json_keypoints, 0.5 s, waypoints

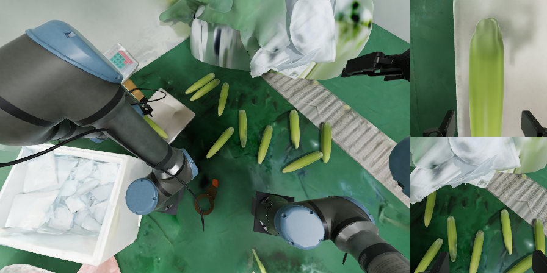R 377 -300 672, 48 2 -88, 1 -100 -2, 88. L 375 475 176, 0 0 -100, 86 -51 0, 72. Camera 77 4 1003, 28 12 -95, 16 -98 -8
{"right": {"points": [319.3, -302.4, 777.2, 376.3, -245.9, 673.0, 377.6, -353.4, 670.9]}, "left": {"points": [375.3, 475.0, 296.2, 414.6, 451.1, 176.1, 335.0, 498.0, 176.2]}}

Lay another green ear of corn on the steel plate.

{"left": {"points": [432.6, 322.0, 264.2, 454.6, 281.8, 144.1, 410.2, 362.4, 144.3]}}
